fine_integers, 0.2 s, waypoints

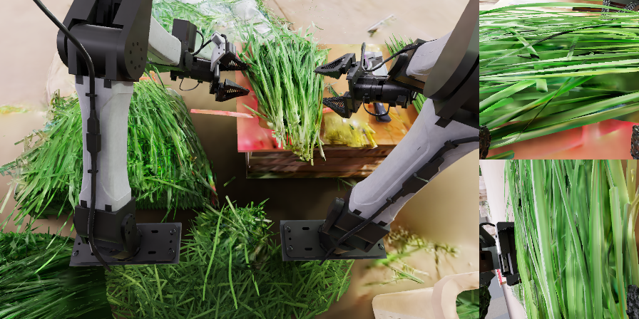R 362 -234 360, 51 71 -49, -28 -39 -87, 93. L 427 -39 316, -2 -96 -28, -100 0 6, 94. Camera -83 -3 859, 44 -3 -90, -2 -100 2
36198,-23441,36026,-19992,6435,-3780,9295,42721,-3928,31585,14325,-13724,10154,9400

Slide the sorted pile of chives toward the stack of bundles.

36099,-24600,35520,-19957,6203,-3592,9396,42956,-2599,30852,14496,-14197,10264,9400
